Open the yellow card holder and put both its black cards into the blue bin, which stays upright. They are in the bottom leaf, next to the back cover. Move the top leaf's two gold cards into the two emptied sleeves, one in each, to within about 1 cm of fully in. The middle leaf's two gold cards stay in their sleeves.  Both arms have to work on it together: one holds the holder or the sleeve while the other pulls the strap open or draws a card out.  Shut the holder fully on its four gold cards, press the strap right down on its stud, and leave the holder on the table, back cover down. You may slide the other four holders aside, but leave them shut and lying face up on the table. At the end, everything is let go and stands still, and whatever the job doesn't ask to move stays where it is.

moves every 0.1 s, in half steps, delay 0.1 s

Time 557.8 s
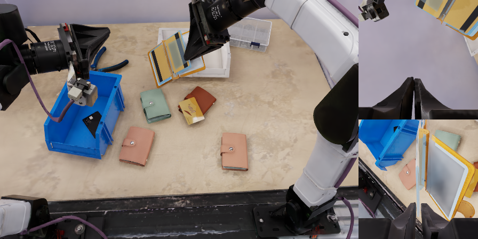C558 R505613363432571516568553551006 L463595362589519542478597502000

R527526478533424454495 L499506502
R520520479534422457495 L499504502
R520520479534422457495 L499504502
R521520481534422457495 L499504502
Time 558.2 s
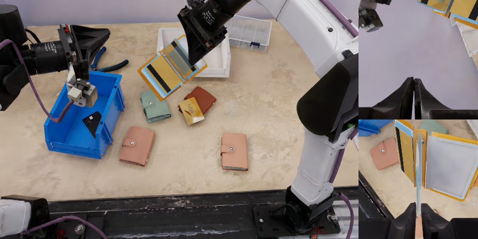C558 R508616361446583510552524582006 L463596362589520542478597501000

R522520487535424462495
R522520491538424470495
R521520498540424483495
R521516499544424493495
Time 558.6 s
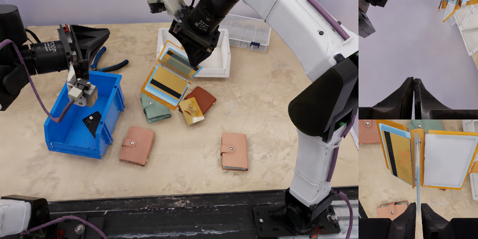C558 R509617360456589509522501598006 L463596362588520543477597501000

R514502503551422506495
R506486510558422514495
R498484513557420520495
R492488516554420521495
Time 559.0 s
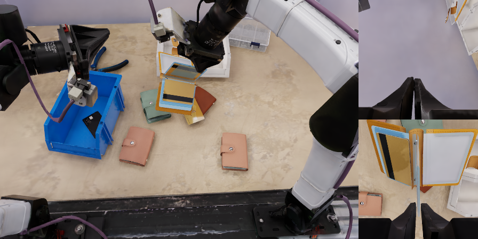C558 R511620360453587512487480597006 L463596362588520543477597500000

R489496517553418520495
R486500513553418520495
R486500511555424528495
R485500508557432538495
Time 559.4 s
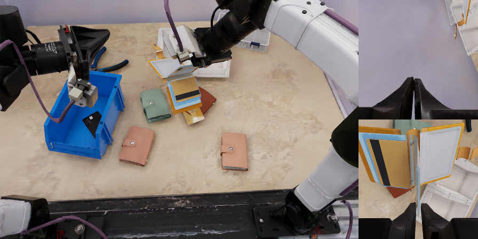C558 R512620362442581514458457580006 L463596362588521543477597500000

R484498510559442551495
R480494512564448560495
R474490516566452568495
R473484518567454570495
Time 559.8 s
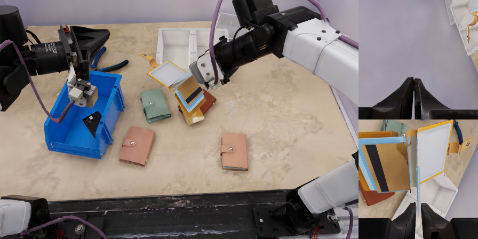C558 R513624363428568515451435559006 L463596362588521543477597500000

R471478517569456576495
R473474513568458578495
R474472507569460580495
R478472504566460581495
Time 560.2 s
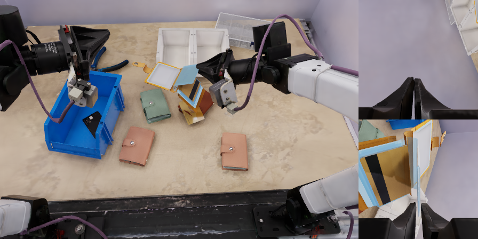C558 R512629367408534518471409529006 L463596362588521543477597500000

R483474498550468564495
R492476489537474546495
R499476479527480534495
R503476477520484522495
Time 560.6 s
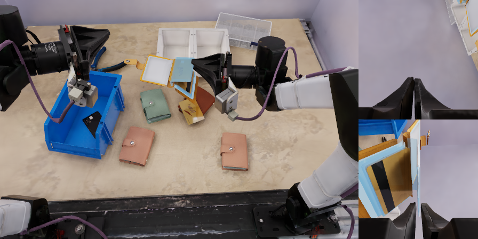C558 R509628370401508512493401509006 L463596362588520543477597501000

R503476481512490511495
R506488485504494505495
R507508490
R508514493493500501495
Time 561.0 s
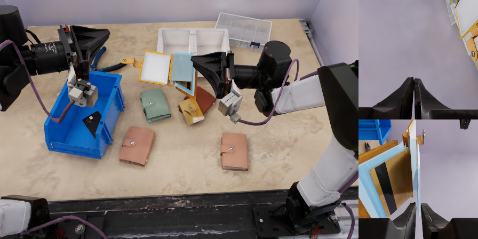C558 R508623368400500507500400498006 L463596362588520543477597501000

R507516495491500500495
R504514497492500498495
R502512501
R501510503
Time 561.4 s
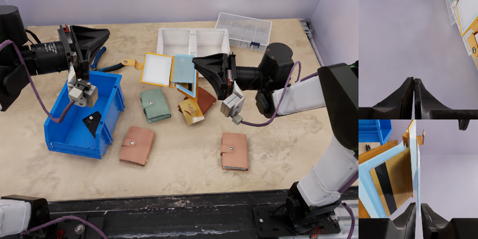C558 R509624367400499507501400500006 L463596362588520543477597501000

R501508503
R499506502
R499504502
hold
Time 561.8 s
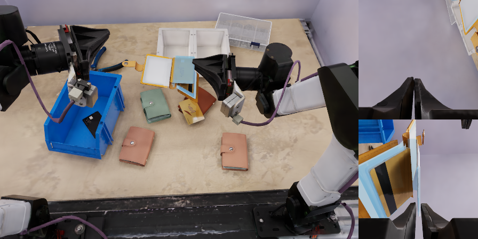C558 R509625367400500507500400502006 L463596362588520543477597501000

hold
hold
hold
hold
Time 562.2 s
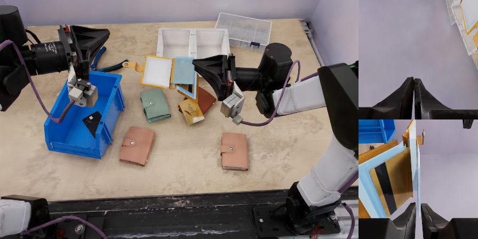C558 R509625367400501507500400503006 L463596362588520543477597501000

hold
hold
L534520495501500507500
L567542492504498513500
L594560488505498521500
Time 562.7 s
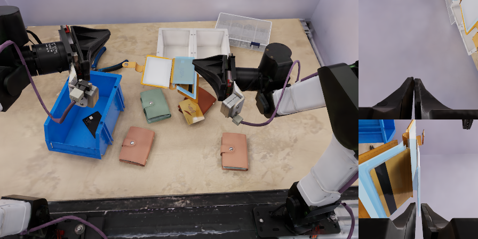C558 R509625367400501507499400502006 L463596362588521543477597501000

L597566496508492524500
L576560514509486522500
L565562527508482520500
L551558533507482517500
